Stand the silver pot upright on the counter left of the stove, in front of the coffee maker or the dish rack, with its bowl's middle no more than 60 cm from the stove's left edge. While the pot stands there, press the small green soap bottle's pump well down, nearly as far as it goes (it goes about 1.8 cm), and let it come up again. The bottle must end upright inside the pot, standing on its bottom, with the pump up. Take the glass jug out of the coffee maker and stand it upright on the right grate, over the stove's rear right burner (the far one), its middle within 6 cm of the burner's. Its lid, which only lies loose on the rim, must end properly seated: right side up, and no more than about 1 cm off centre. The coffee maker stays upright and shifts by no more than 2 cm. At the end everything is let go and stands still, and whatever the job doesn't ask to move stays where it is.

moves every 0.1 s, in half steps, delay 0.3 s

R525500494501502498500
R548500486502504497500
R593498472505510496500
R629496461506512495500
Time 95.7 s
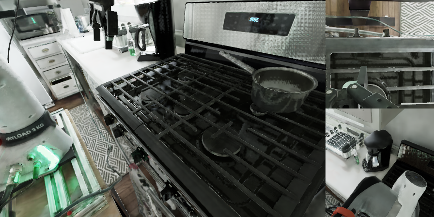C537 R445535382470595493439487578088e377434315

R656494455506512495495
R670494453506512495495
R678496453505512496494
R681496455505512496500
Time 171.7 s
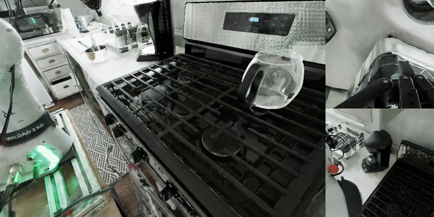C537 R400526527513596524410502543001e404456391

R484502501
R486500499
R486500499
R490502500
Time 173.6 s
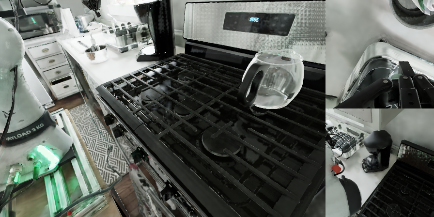C537 R396527528509597520410499543001e403460394

R397474371474524515500
R397476361471526516500
R398478359469528514500
R401482358470528513500
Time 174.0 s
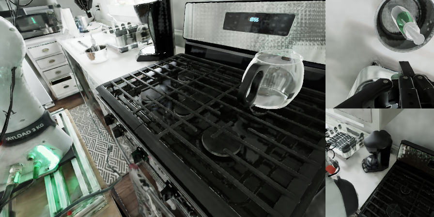C537 R382524517501600509414496550001e401457392

R403484360470528513500
R413488370473526512500
R424488378476524509500
R446492399481520506500
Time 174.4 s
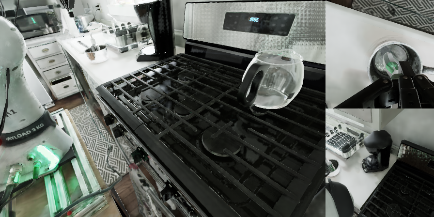C537 R365520499490599494421496561001e398451386

R461496418485518504500
R482502441490514500500
R496506459494510498500
R504508471495506496500
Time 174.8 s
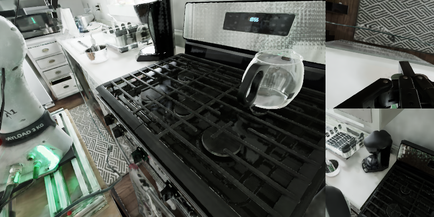C537 R353517486483597485426497568001e397447381

R508508476497506498500
R508506479498506496500
R508506479498506496500
R506504482
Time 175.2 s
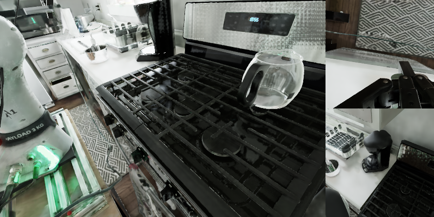C537 R351517484482597483428498569001e396445379

R505502486
R502500494
hold
R499502504
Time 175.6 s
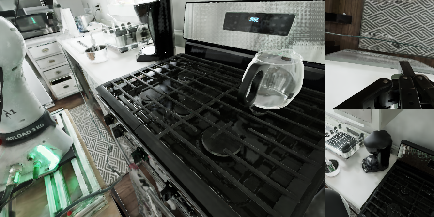C537 R352518481483597482429500571001e396444378

R500502507
R500502507
R501502506
R499502504
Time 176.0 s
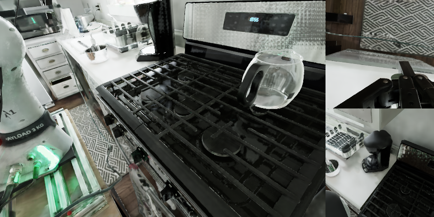C537 R352518480483597483430500571001e397444377

R499502504
hold
hold
hold
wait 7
